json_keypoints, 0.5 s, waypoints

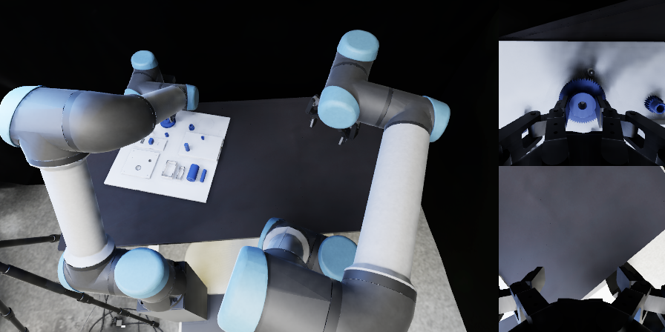R 323 -254 313, 0 0 -100, -69 -73 0, 85. L 624 274 45, 1 -1 -100, -25 -97 1, 31. Camera -166 -8 1007, 49 -3 -87, -6 -100 0
{"right": {"points": [323.7, -253.5, 432.9, 359.5, -215.9, 312.7, 287.4, -291.9, 313.0]}, "left": {"points": [622.9, 275.0, 165.3, 617.8, 249.3, 45.5, 630.6, 298.4, 45.2]}}

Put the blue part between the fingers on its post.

{"right": {"points": [323.6, -253.5, 432.9, 359.4, -215.7, 312.7, 287.1, -291.9, 313.1]}, "left": {"points": [623.2, 274.9, 158.9, 621.8, 264.1, 39.0, 626.9, 283.5, 38.8]}}
